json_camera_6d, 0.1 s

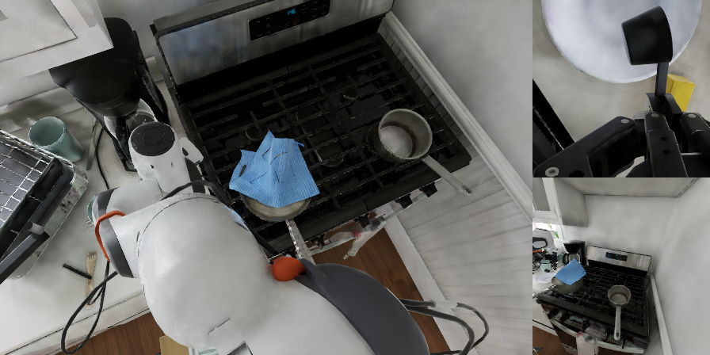R -254 47 825, -21 32 92, -98 -6 -20, 7. Camera 894, 2 -35 -94
{"arm": {"position": [-0.254, 0.047, 0.825], "rotation": [0.007, 0.944, -0.331, -0.978, -0.062, -0.197], "gripper": 0.007}}

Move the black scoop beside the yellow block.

{"arm": {"position": [-0.226, -0.010, 0.870], "rotation": [0.180, 0.922, -0.342, -0.974, 0.119, -0.193], "gripper": 0.000}}
